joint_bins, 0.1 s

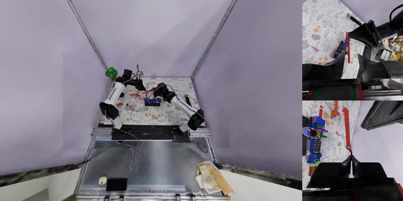R joints 39 86 75 -22 -6 -83, 366 -30 265, 60 62 -52, 48 25 84, 5. L joints -17 101 105 -52 55 10, 348 64 298, 14 -89 -43, -81 -35 47, 46. Camera -175 -4 972, 50 0 -87, 1 -100 0

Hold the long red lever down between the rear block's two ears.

128 128 128 128 129 128 0 128 128 128 128 128 128 131
